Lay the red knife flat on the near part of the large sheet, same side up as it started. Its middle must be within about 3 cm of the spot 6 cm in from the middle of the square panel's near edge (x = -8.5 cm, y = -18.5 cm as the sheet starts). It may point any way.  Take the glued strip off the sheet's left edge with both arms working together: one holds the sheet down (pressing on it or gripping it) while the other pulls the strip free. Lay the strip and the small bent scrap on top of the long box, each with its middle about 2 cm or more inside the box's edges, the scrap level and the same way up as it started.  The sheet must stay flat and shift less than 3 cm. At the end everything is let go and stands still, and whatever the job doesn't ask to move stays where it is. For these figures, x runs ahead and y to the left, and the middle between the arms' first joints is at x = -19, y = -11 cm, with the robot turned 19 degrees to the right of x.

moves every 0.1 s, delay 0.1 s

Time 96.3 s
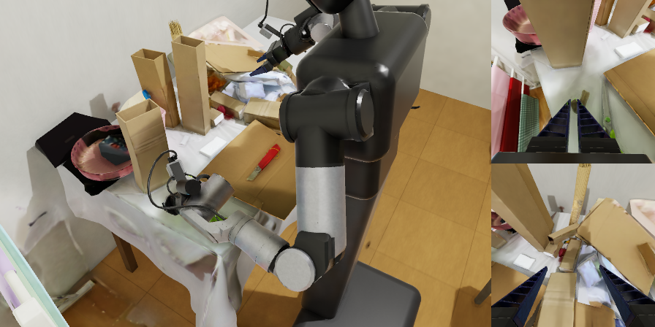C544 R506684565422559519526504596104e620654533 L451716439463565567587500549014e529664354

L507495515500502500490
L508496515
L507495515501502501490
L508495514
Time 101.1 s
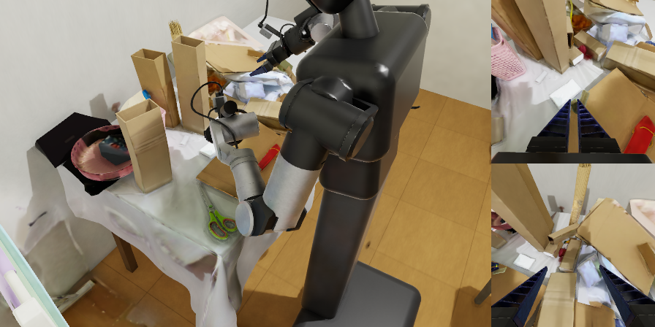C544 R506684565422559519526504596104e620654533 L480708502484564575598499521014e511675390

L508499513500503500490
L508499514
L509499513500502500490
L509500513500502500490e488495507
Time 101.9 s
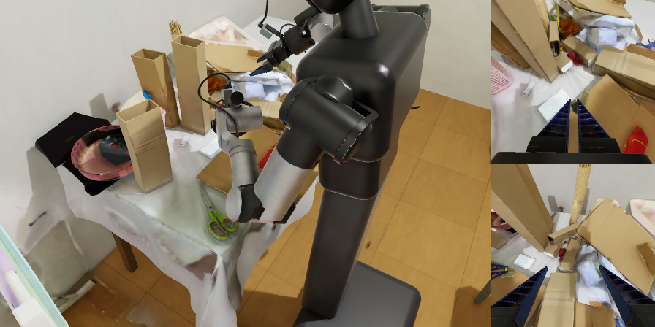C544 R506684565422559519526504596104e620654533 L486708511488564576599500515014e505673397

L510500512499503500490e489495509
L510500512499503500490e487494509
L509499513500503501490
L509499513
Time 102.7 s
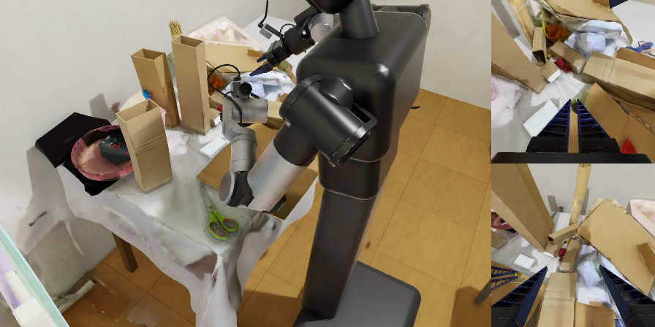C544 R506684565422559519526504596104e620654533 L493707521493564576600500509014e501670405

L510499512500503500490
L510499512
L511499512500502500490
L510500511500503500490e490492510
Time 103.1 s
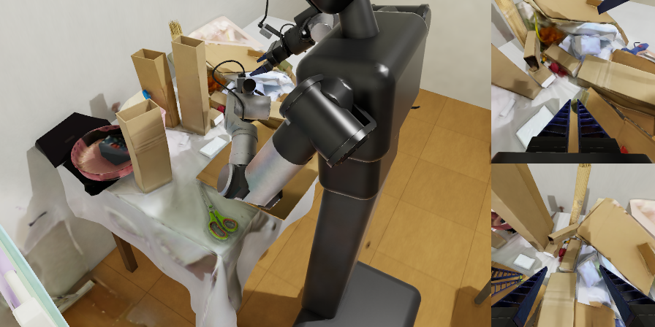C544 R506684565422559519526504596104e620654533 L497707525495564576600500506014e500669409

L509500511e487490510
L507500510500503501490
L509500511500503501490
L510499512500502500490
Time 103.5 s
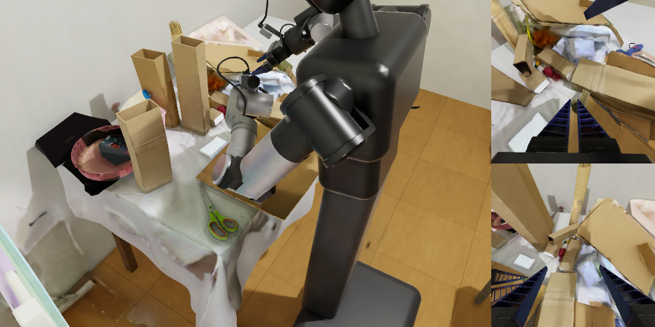C544 R506684565422559519526504596104e620654533 L501707530498564577600500503014e497666413

L511499512500502500490e494492512
L510500512500503500490e491490512
L508500511500503501490
L509500511500502501490
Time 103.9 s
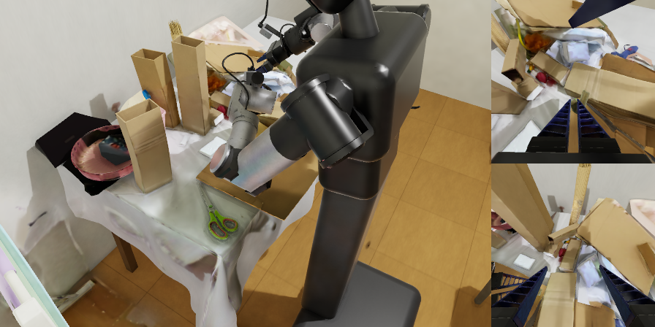C544 R506684565422559519526504596104e620654533 L505707534501564577600499500014e496664417

L510499512500503500490
L509499511e492489512
L507502510e491488511
L507505510500502501490
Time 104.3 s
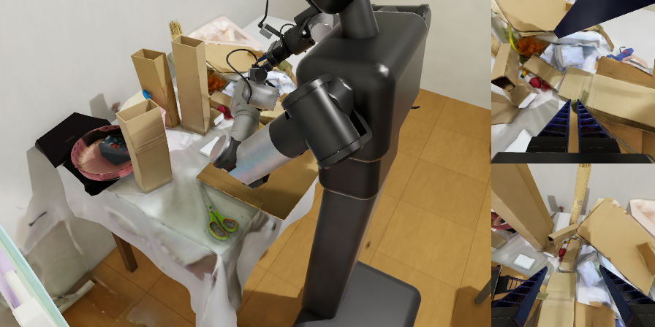C544 R506684565422559519526504596104e620654533 L509706539503564577600499497014e495661422

L508507510
L509506511500502500490
L505504507e498494508
L501501502e495494503
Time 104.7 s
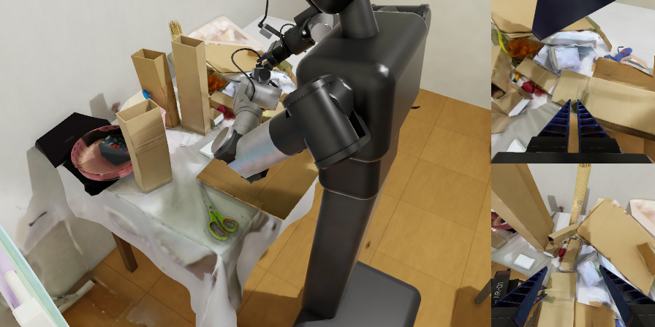C544 R506684565422559519526504596104e620654533 L512709543505564577600499495014e496660426

hold
hold
hold
hold
R503499505500500500460 L501501502500500501519
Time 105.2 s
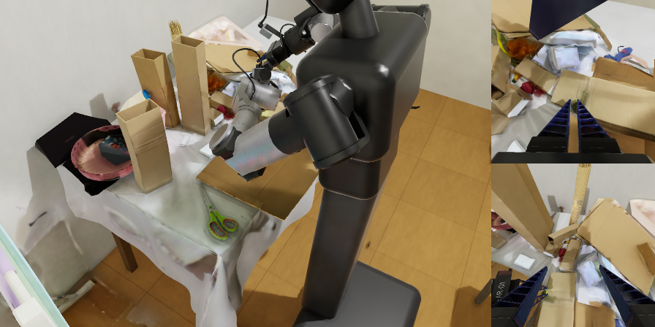C544 R506684565422559519526504596104e620653533 L512709543505564576600499495014e495658427

R506498511500500500460 L502503503500500501519
R507498515500500500460 L503504504500500500515
R507498514500501500464 L502504503e496493505
R507498514500501500476 L503504503e494492506
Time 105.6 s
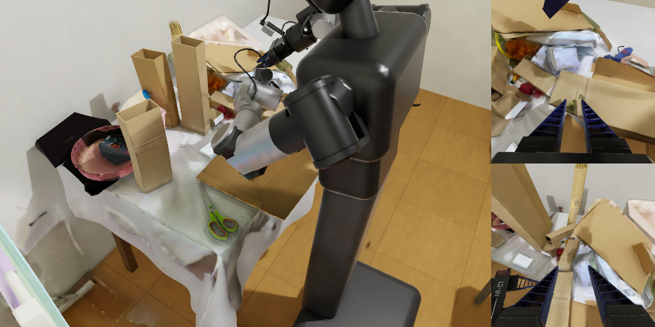C544 R508683569422559518526504597053e621652534 L513710544504564577600500495032e495658428

R507498514500500500489 L501505503
R505499510 L501504502
R503500504 L503505504
L505507507
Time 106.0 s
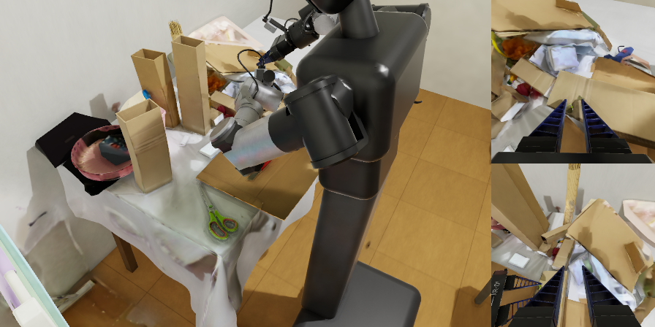C544 R510682573422559519526504596036e622650535 L514711545504564577600500495032e494656430

L504507506e499493509
L501505504e496491507
L499502501
hold
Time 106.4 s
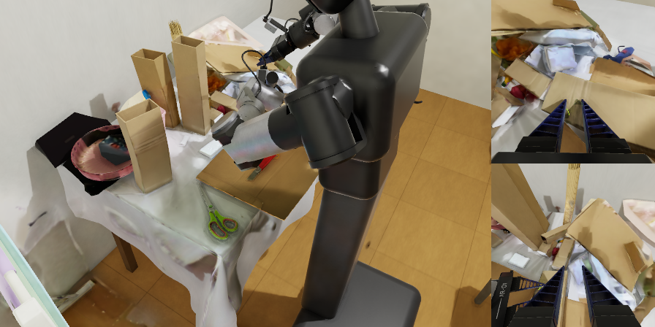C544 R510682573422559519526504596036e622650535 L515713547504564577600500495032e495654432

L500496496
L499491493
L500489492
L500490493
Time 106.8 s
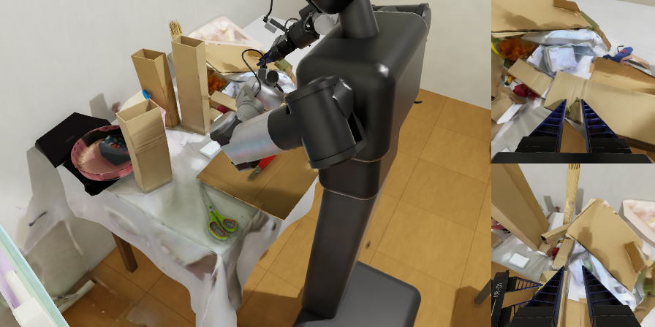C544 R510682573422559519526504596036e622650535 L515711545504564576600500494032e493654431

L500491494e489492497
L500492494e489491498
L500493496
L501495495
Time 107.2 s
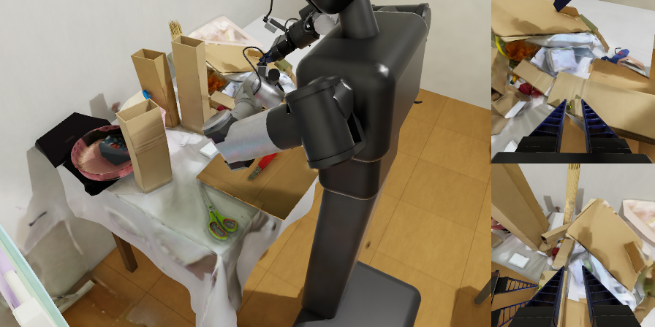C544 R510682573422559519526504596036e622650535 L515707543504564577600500495032e490652429

L500496494
L500497494
L499498494
L499498495e493495497
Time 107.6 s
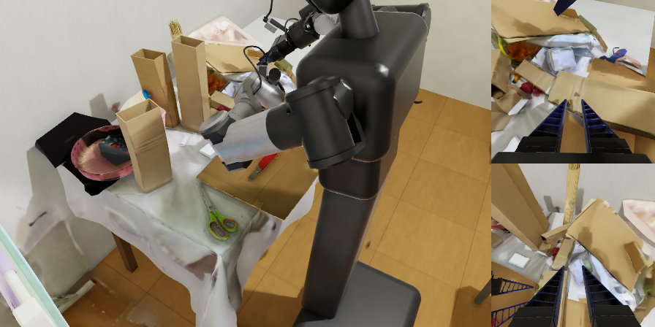C544 R510682573422559519526504596036e622650535 L515706541504564577600500494032e488651428

L499497496e493494498
L500497496
L501498496
L500498495
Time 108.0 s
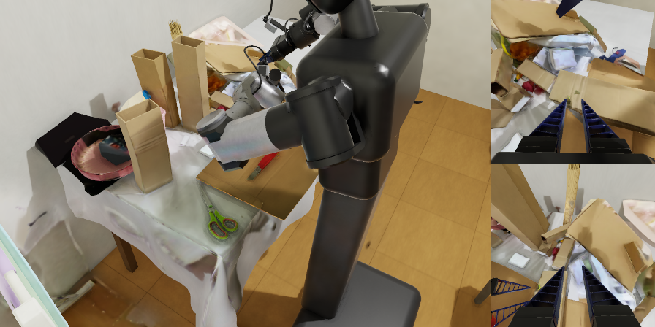C544 R510682573422559519526504596036e622650535 L515704539504564577600500494032e486650427

L500498495
L499499495
L499499495
L499498495
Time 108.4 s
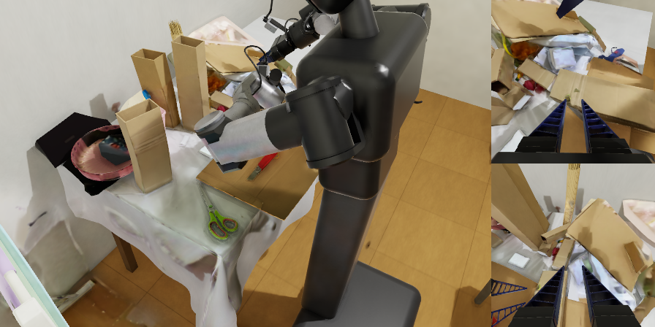C544 R510682573422559519526504596036e622650535 L515704538504564577600500494032e485650426

L500497496e495495498
L499498497e495494499
hold
hold
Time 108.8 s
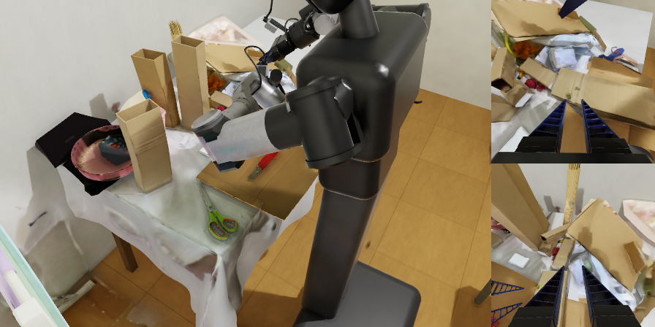C544 R510682573422559519526504596036e622650535 L514703536504564576600500495032e484648425

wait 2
L499505503
L498510506
L495513507
L495513507
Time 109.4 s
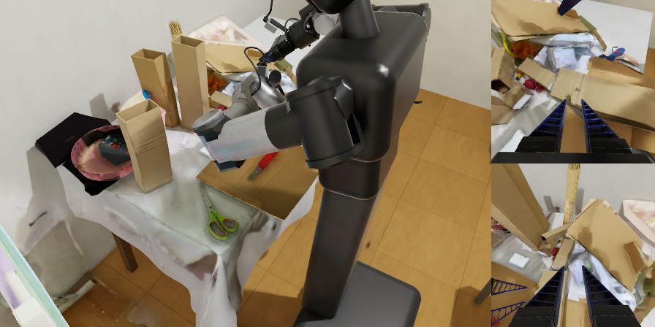C544 R510682573422559519526504596036e622650535 L514705538504564577600500494032e484649426

L495514507
L495514507
L495514507
L496512506
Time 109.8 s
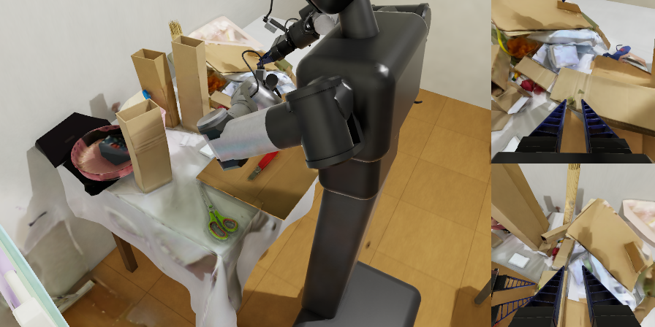C544 R510682573422559519526504596036e622650535 L512710541504564577600500494032e486650428

L496510505
L496510505
L496509505
L497506503
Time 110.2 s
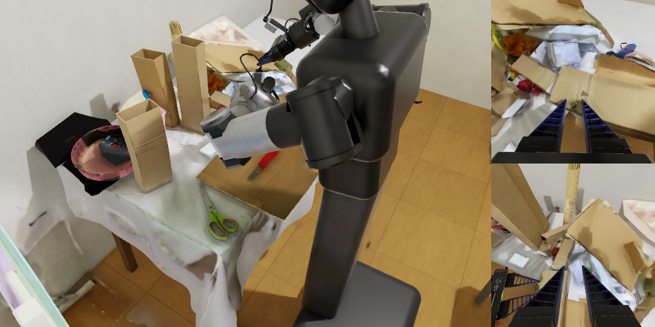C544 R510682573422559519526504596036e622650535 L511714543504564577600500494032e488650430

L498503501500500501469
L500501501500500501469e498496503
L500501500500500500482e498496502
L499501500500500500488
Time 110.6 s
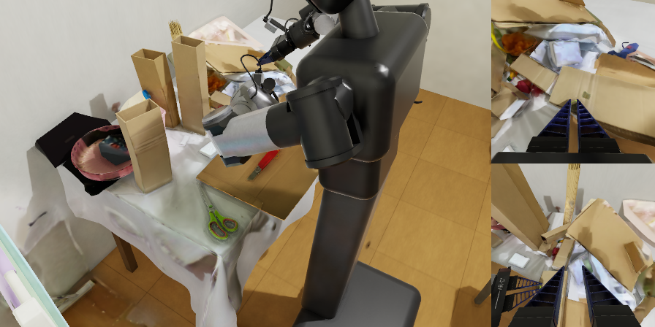C544 R510682573422559519526504596036e622650535 L511714544504564577600500495013e489650431

L498501499500500500488
L499501500500500500488
L500498501
L502496503
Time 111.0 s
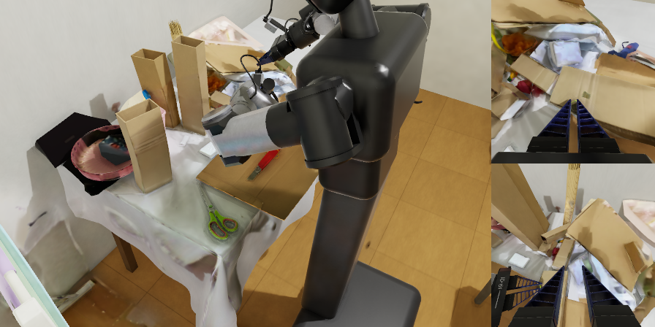C544 R510682573422559519526504596036e622650535 L511715544504564577600500494013e489649431

L505495508
L508496512
L504497509
L502500506
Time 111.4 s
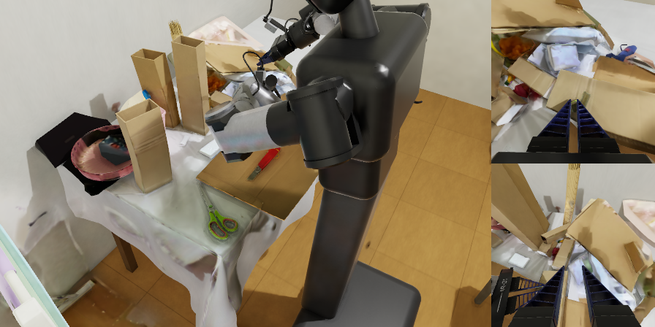C544 R510682573422559519526504596036e622650535 L513713547504564577600500494013e490649434

L503503507
L503503505
L501502502e499494505
L499501500500500500520e498494503
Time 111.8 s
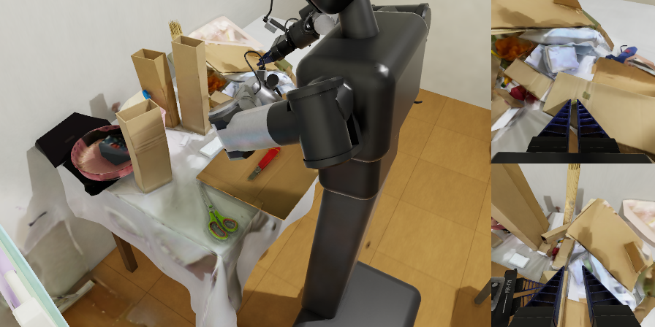C544 R510682573422559519526504596036e622650535 L514714549504564577600500495013e492649436

L499501500500500501520
L499501500500500501516
hold
hold
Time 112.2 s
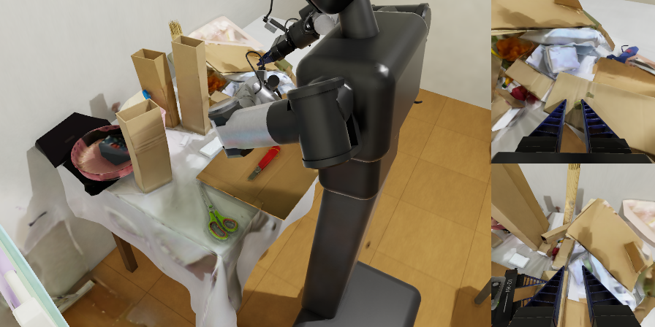C544 R510682573422559519526504596036e622650535 L513714549504564577600501495031e491647436

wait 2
L501496498
L501491497
L500487495
L499485494
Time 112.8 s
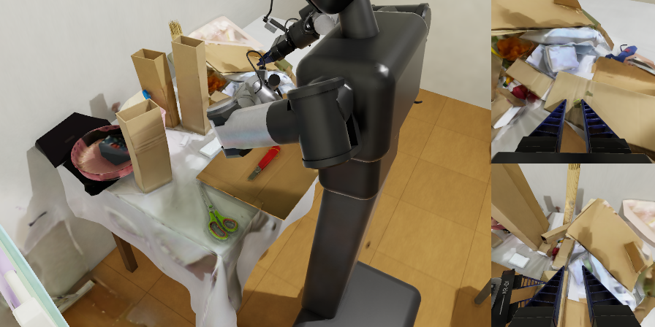C544 R510682573422559519526504596036e622650535 L514713547504564576600501494031e490647435

L499485493
L499485493
L499486493
L500489494
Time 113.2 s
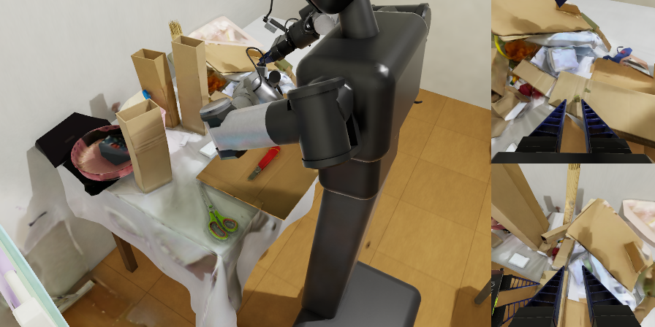C544 R510682573422559519526504596036e622650535 L513708544504565576600501494031e487645433

L500492496e493493497
L499494496e494494498
L499495496
L500496496
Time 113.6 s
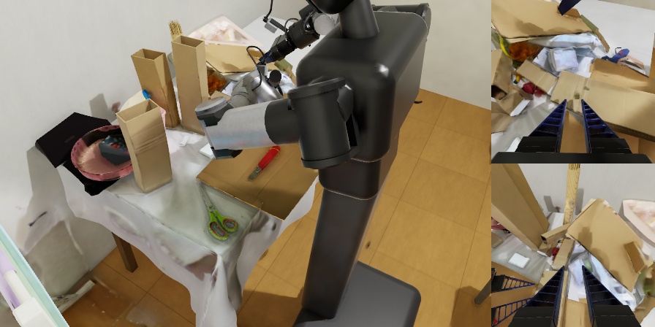C544 R510682573422559519526504596036e622650535 L513706542504564577600501494031e484644431

L500496496
L499497496
L499496497
L499496497
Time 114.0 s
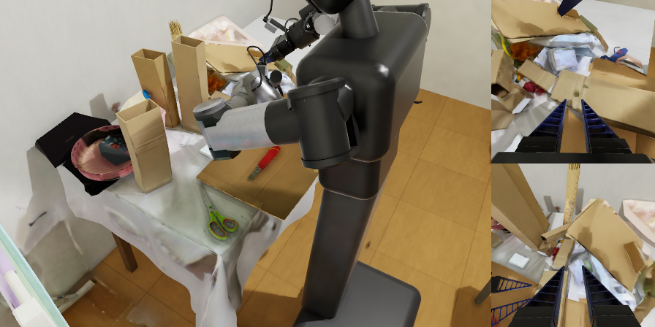C544 R510682573422559519526504596036e622650535 L513705540504564577600501494031e483644430

L499496496
L499496496
L499496496
L499495497
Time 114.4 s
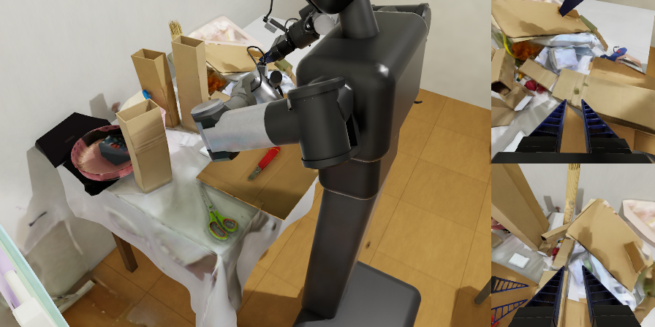C544 R510682573422559519526504596036e622650535 L513704538504564576600501494031e482643428

L499496497
L499497499
L499498500
L499498501
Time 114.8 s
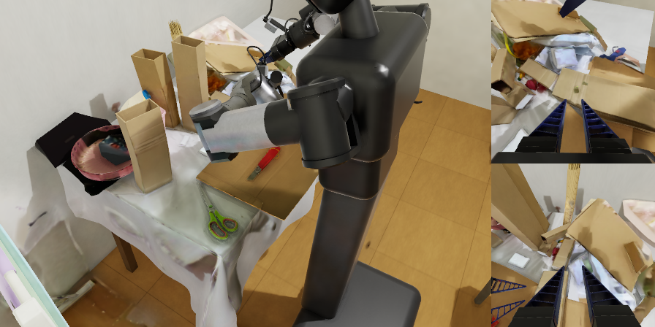C544 R510682573422559519526504596036e622650535 L513703537504564577600501494031e481643427

L499498501
L499498501
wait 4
L500501494499502500506
L500502488498503500506
L501502485498504501500
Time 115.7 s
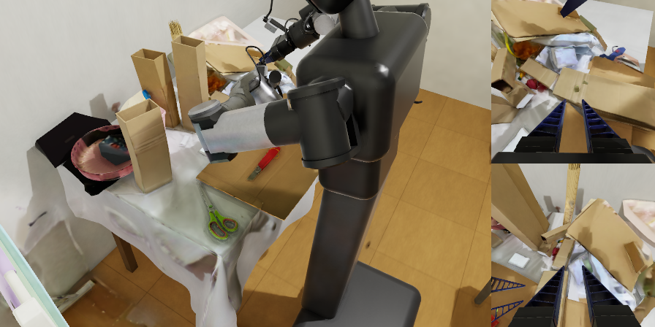C544 R510682573422559519526504596036e622650535 L513703536505565576600501493035e480643426

L503501486498505501500
L502501486498505500500
L501501486499504501500
L501502486499504501500
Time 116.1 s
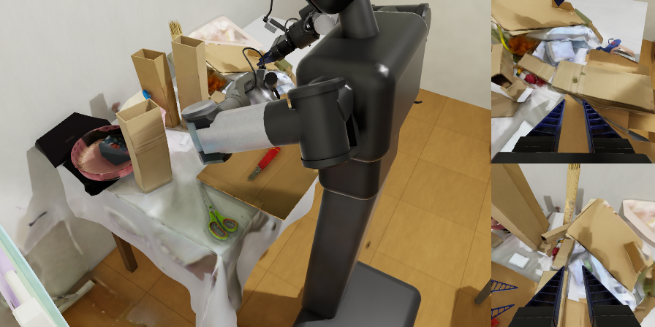C544 R510682573422559519526504596036e622650535 L513704530508567574599501488037e477640423

L503502489499504500500
L501502489498503500507
L502501488498504501507
L501502486498505501500
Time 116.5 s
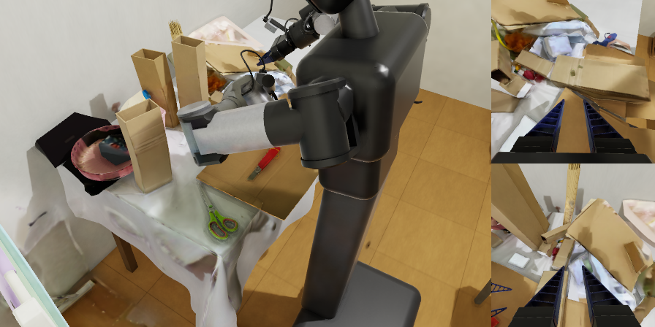C544 R510682573422559519526504596036e622650535 L513705525511569572599501483041e475639420

L502502485498505501500e495498490
L501502486498504501500e496499490
L502502486498504500500
L501502485499504500500
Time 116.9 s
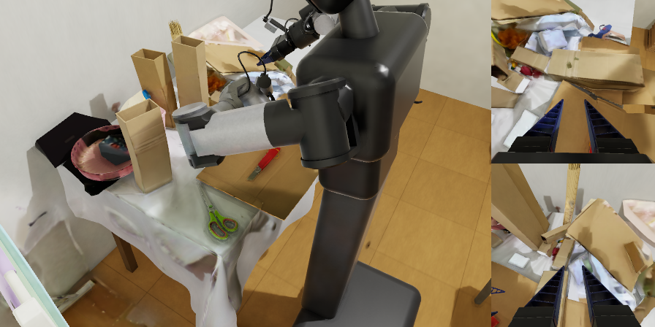C544 R510682573422559519526504596036e622650535 L513706519515571569597502477043e473637416

L501501490499503500500
L502502489498503500506
L502502488499504501506
L501502486499504501500
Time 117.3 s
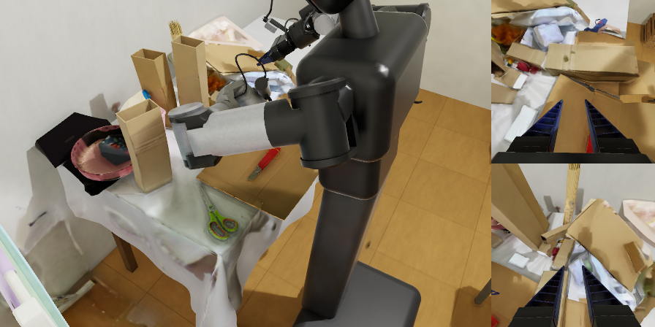C544 R510682573422559519526504596036e622650535 L513707514518572567596502473047e471635413

L502502485498505501500
L501502485498505501500
L501501486498504501500
L501502485498504501500
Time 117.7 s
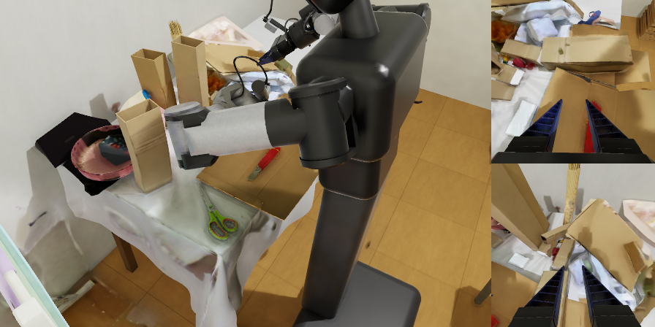C544 R510682573422559519526504596036e622650535 L514707508521574564594502467048e469632410

L502501490499503500500
L501502490499503500506
L501502487498504501506
L501502485498505501500
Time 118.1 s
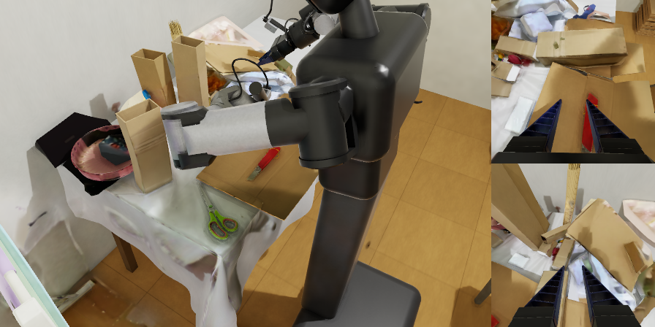C544 R510682573422559519526504596036e622650535 L514708503523576561593502463052e468630408

L502501486498505500500
L501502486498504500500e498498491
L500502486498504501500e498499491
L501502486498503500500
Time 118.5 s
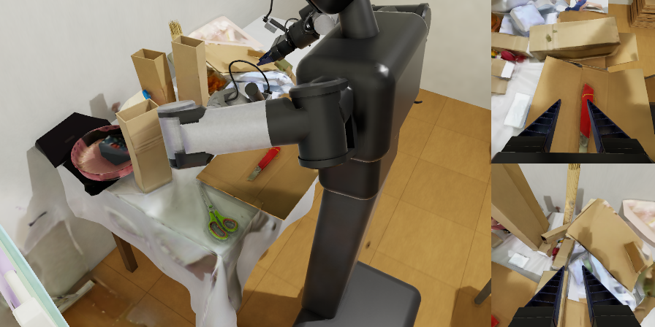C544 R510682573422559519526504596036e622650535 L514709497526578557590502457054e467627405

L501501489499503501500
L501501491499503501507
L501501491499503500507
L500501491499503500500
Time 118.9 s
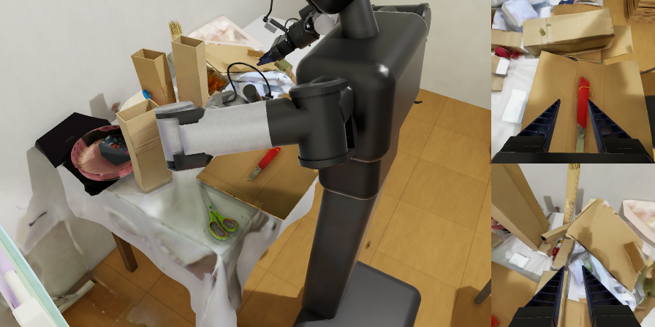C544 R510682573422559519526504596036e622650535 L514710492528579555588501453058e466626403

L500501491
L501501493499502501500
L501501493499502500500
L501501493499502500500
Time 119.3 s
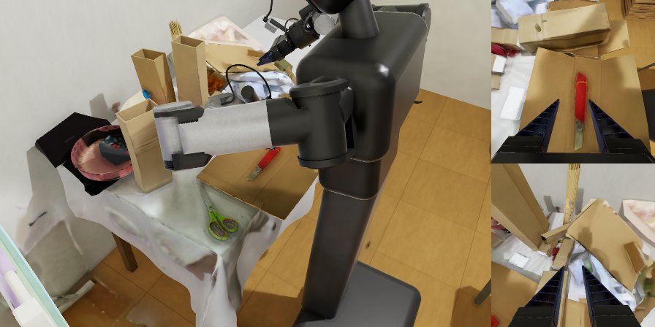C544 R510682573422559519526504596036e622650535 L514710489529580553587501451060e465625401

L500501494499502500500
L501501495
L500500496500502501500
L500500496
